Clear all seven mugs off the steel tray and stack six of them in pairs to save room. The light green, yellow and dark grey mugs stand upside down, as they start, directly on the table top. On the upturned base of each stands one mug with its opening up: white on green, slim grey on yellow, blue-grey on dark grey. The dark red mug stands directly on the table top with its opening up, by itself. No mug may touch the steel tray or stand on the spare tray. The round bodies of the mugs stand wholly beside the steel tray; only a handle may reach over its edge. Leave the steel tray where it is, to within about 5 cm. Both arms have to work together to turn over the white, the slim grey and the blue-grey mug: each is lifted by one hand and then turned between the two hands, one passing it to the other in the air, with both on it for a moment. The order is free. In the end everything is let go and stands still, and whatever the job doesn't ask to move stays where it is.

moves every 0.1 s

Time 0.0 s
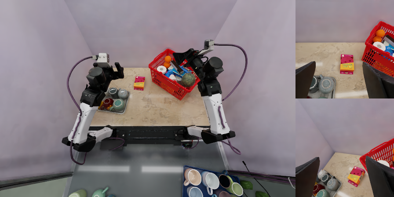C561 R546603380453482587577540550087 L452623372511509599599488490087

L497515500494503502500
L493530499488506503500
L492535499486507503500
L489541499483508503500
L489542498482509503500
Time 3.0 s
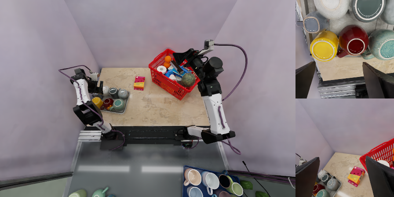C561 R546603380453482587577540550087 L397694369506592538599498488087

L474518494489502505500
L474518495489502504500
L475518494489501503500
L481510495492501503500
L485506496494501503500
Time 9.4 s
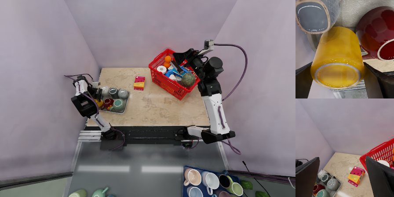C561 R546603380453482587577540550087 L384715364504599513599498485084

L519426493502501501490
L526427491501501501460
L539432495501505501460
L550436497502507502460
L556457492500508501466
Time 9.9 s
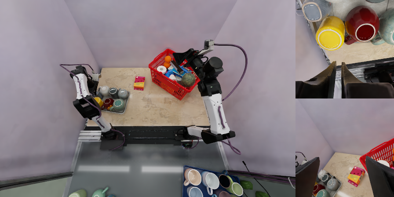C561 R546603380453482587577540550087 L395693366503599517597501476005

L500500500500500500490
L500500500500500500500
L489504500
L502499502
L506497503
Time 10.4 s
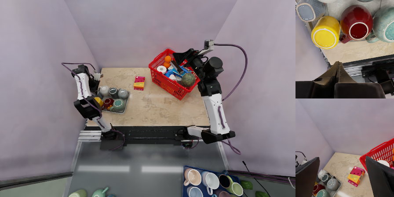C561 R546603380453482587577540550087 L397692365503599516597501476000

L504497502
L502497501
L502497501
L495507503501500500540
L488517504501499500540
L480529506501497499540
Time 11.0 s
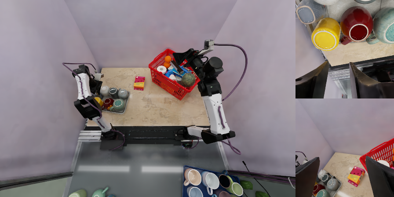C561 R546603380453482587577540550087 L397694366503599517597501475040

L475538506501496498540
L478530506502496499540
L480529505502496498530
L483524505502497499509
L483524503501497498500
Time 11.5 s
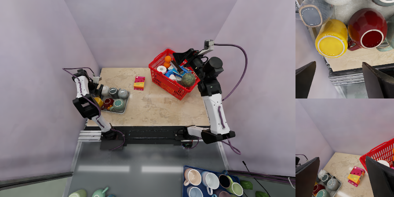C561 R546603380453482587577540550087 L390704367503599517598501479086

L485523501500497498500
L489521500500497498500
L493518500500498498500
L494516499500498498500
L494515499500498498500
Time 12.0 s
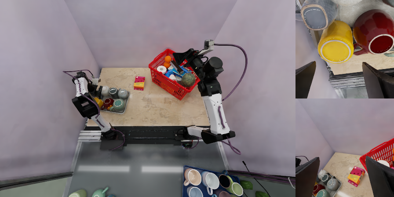C561 R546603380453482587577540550087 L386710366503599516598500482086

L494515498500498497500
L495515498500498497500
L496514498500498497500
L497512499500498499500
L498509500
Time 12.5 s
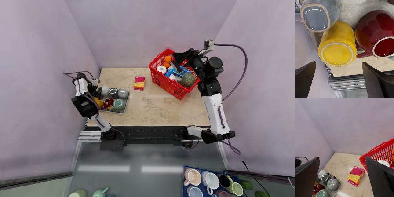C561 R546603380453482587577540550087 L385713366503599516599500483086

L498507500
L498506500
L499506499
L499506498
L499505498
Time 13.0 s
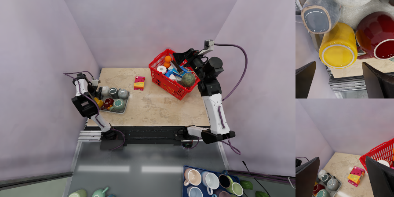C561 R546603380453482587577540550087 L385714366503599516599500483086

L499504498
hold
hold
hold
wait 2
L499506498501500500500
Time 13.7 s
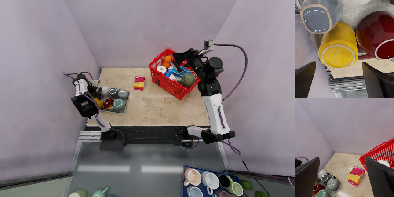C561 R546603380453482587577540550087 L384715366503599516599499484086

L496512496
L496516496
L495515500
L496514503
L498514503502501501500
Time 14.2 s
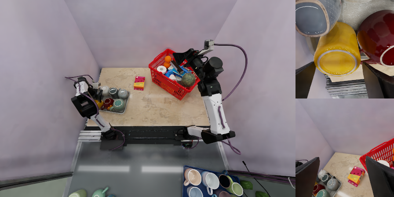C561 R546603380453482587577540550087 L384722364504599515599498486086

L498514502
L498509502
L499508502500501500500
L499507502
L500508501
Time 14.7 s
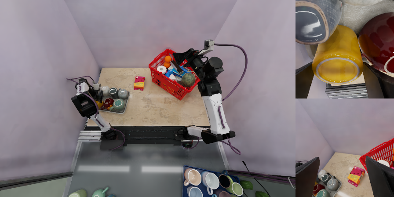C561 R546603380453482587577540550087 L384726364504599515599498486086

L500509500
L501505502
L500502505502502502500
L500500505501502502500
L501500505
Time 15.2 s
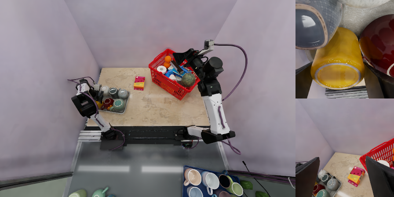C561 R546603380453482587577540550087 L384728364504599516599498486086

L501499504
L501498503
L500498502
L500499502
L500499502
L500499502
L500499502
hold
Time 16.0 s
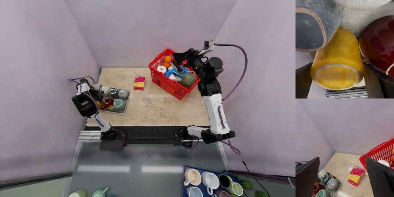C561 R546603380453482587577540550087 L384728365504599516599499485086

L498499501
L498499500
L498499500
L499499501
L499499501501500500460
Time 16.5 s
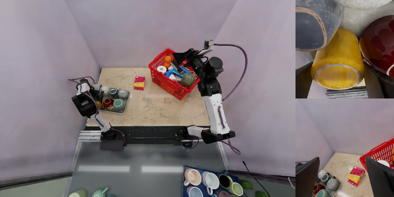C561 R546603380453482587577540550087 L384728365503599516599499485085

L499499501501500500460
L499499501501500500460
L499499501501500500460
L499499501501500500460
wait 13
L500489501
L500479502502500501490
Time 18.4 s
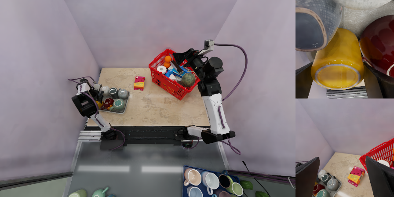C561 R546603380453482587577540550087 L384728365503599516599499485084

L500474501
L501469500501500500490
L507458494499499500490
L515448488497499499490
L521431481496499499490
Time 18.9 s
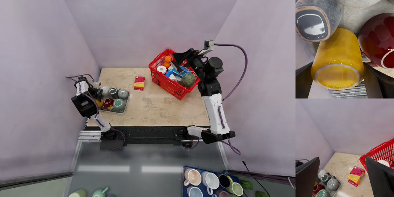C561 R546603380453482587577540550087 L384720365503599516599499483084

L525419475496499498490
L521435476496498498490
L530441476496501499490
L542447477495504499490
L551455483496508499490
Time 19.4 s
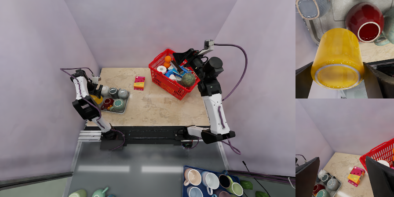C561 R546603380453482587577540550087 L391701363504599516598500478084

L553459488499510501490
L549466488500509502490
L532476487499504501490
L531484487498504501490
L533489487497505501490
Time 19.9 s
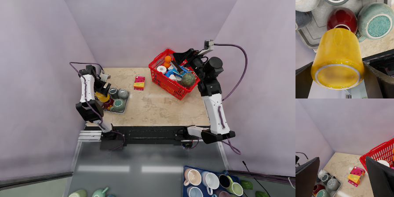C561 R546603380453482587577540550087 L410691364507598517592500461084

L541491486497507502490
L536492485496506502490
L535494483496506502490
L533496483495506502490
L538497483496508502490
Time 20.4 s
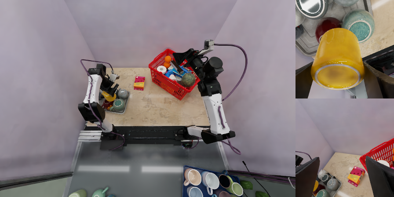C561 R546603380453482587577540550087 L425690365509598516584501446084

L531497484496506502490
L531498486497506502490
L530498490497506503490
L536500493498508503490
L532500495498507502490
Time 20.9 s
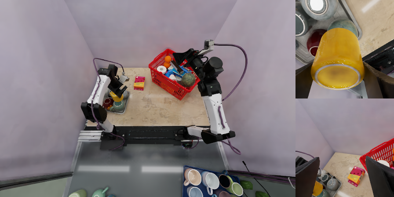C561 R546603380453482587577540550087 L441690363512598514573501432084

L532501497499507502490
L532501500500507502490
L539501502501509502490
L534500502501507502490
L534500502502508502490
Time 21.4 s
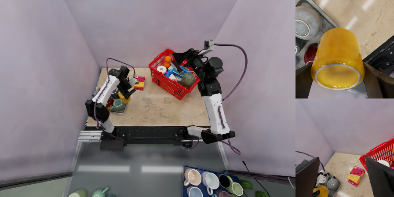C561 R546603380453482587577540550087 L457692363514598511560500420084

L533501501502508502490
L538503500502510502490
L531502501501508501490
L531505500501508501490
L531506500502509501490
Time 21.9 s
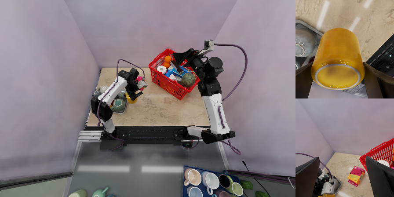C561 R546603380453482587577540550087 L470695362516598509547501412084

L537508498502512501490
L532506498502510501490
L527513497500510501490
L521518497500509501490
L520523496499510502490
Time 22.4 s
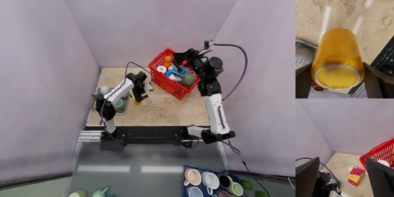C561 R546603380453482587577540550087 L482700361518598508533502406084

L519527492497510503490
L514524491496508503490
L507522493497505503490
L501519496498504502490
L500518496499503503490
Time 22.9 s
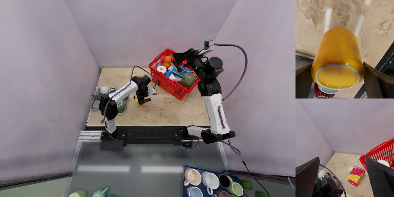C561 R546603380453482587577540550087 L487707359518598505524500403084

L500517496499503503490
L500515496499503502490
L500515496499502502490
L498515496498502503490
L499514496498502503490
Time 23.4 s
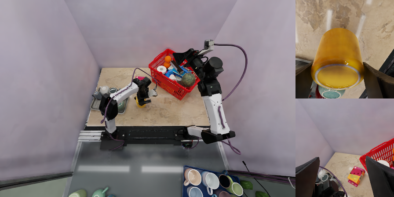C561 R546603380453482587577540550087 L488712359518598505520501402084

L499512495498502503490
L498510494498501503490
L497508494498500503490
L496506495498500503490
L496505495498500503490
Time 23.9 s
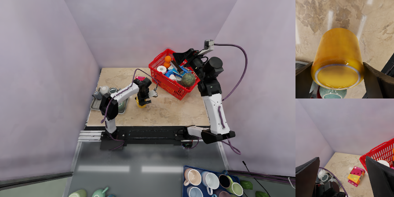C561 R546603380453482587577540550087 L489713359518598505519502402084

L495505494497500503490
L495505494497499503490
L496504495498499503490
L496503496498499503490
L496501496
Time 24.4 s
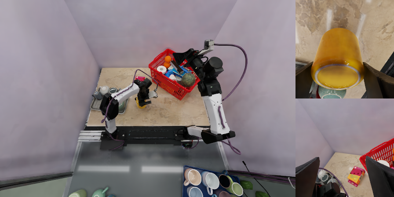C561 R546603380453482587577540550087 L489715358517598503518500402084

L497500498
L497499500
L498499501
hold
hold
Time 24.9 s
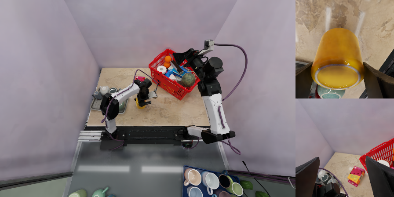C561 R546603380453482587577540550087 L488715358515599502518500402084

hold
hold
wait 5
L501514502
L501529503500500501490
L501535503
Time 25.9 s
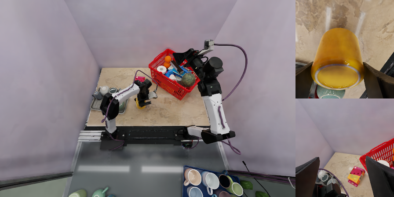C561 R546603380453482587577540550087 L488718358515599502519499402084

L501539502499500502490
L501535503
L501529503501500500490
L500526501
L499517500501501500490
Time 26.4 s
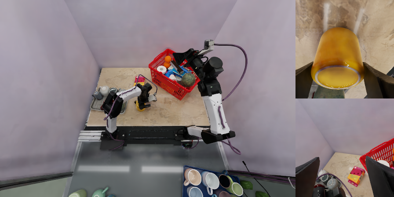C561 R546603380453482587577540550087 L487728357512599500519498402084

L499513499500501500490
L499512498500501500514
L499511498
L500491499
L500469500501501499500
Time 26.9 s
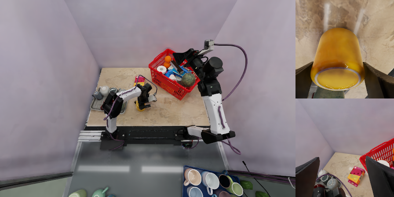C561 R546603380453482587577540550087 L487729357512599501519498402086

L500458500
L501452501502501498500
L490463493501499496500
L478474487500498495500
L465483485501497492460
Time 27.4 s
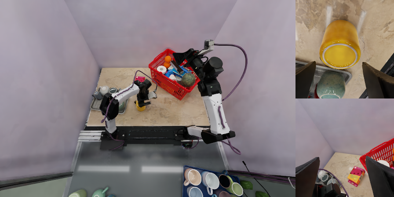C561 R546603380453482587577540550087 L485716357515599504520501402081

L455489485502495490460
L460493489503496489465
L466494492505498488492
L470495492505499488495
L466498489504499489500
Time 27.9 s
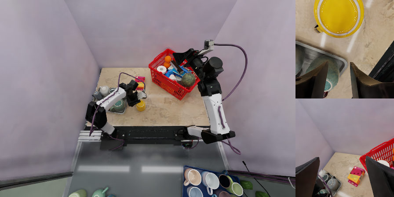C561 R546603380453482587577540550087 L467712352522597509531502405040

L476499492502501491500
L475499492503501491500
L474500491502502491500
L464503487502500490500
L474501490502501492500
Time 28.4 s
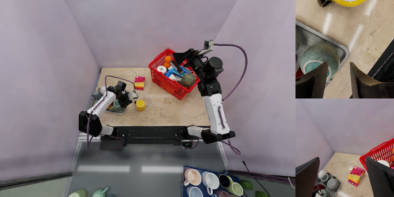C561 R546603380453482587577540550087 L452711349528595515539503408040

L475501490502502491500
L474503490501503490500
L466505488501501489500
L462506491502499488500
L466507493502501487500
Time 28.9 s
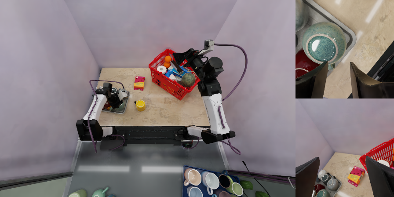C561 R546603380453482587577540550087 L437710348534591522547503412040

L468509496502501487500
L469507501503501488500
L470505506505500489500
L470500511506499489500
L479496513508500491500
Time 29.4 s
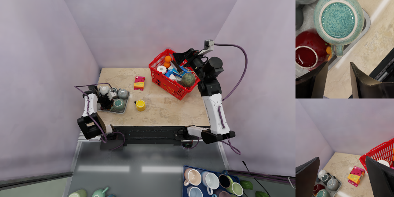C561 R546603380453482587577540550087 L420713349539588527556500417040

L476494515508499491500
L475496514508499491500
L471499514507497491500
L474500512507497492500
L487498510506500493500
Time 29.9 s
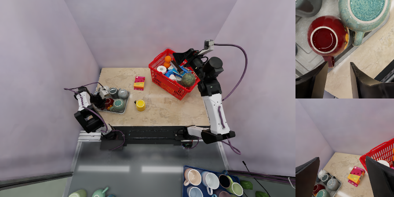C561 R546603380453482587577540550087 L407714352541584534563500422040

L491497509506500493500
L492497509506500494500
L491498507505500494500
L492499506505500494500
L494498506505500494500
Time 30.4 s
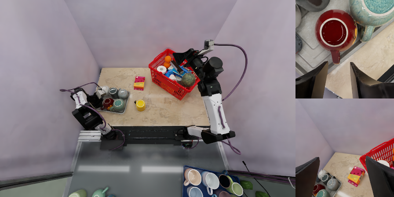C561 R546603380453482587577540550087 L401715353542583537565500424040

L496498506505500494500
L497498506504500494500
L497497506504500495500
L498497506504500495500
L500497505504501495500
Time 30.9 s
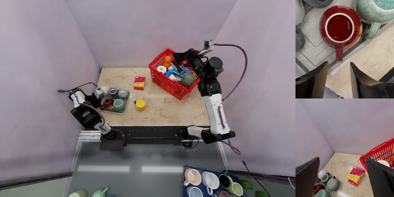C561 R546603380453482587577540550087 L398715354542582538567500426040

L502496504504501495500
L504496504504501495500
L505496504504501495500
L505496504504502495500
L505496504504501496500
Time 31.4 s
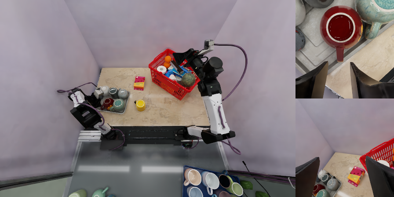C561 R546603380453482587577540550087 L398715354544581539567499426040

L504497503504501496500
L503498502503501497500
L502499501
hold
hold
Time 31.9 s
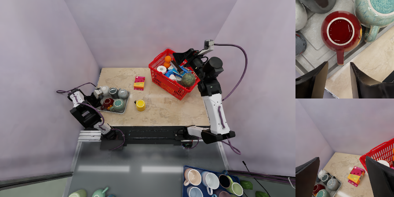C561 R546603380453482587577540550087 L399714355547578541566500425040

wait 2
L499515500499501501500
L497530501499503502500
L497531500500503502500
L501537499499503502500
L502535500500502503500
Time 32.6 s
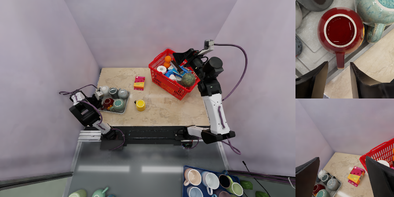C561 R546603380453482587577540550087 L399722355548578540565499424040

L503536501500501503500
L503539500499500502500
L504536499
L505533499498500501500
L505522497
